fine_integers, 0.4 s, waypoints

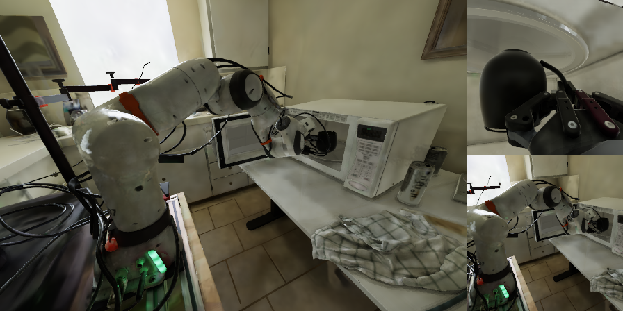R 859 255 117, 83 25 -49, -29 96 0, 12. Camera 92 -385 469, 35 84 -41, 90 -43 -9
85854,25473,11706,-3030,20688,1767,1197

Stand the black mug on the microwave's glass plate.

86230,24536,11226,-2644,20720,1815,2663
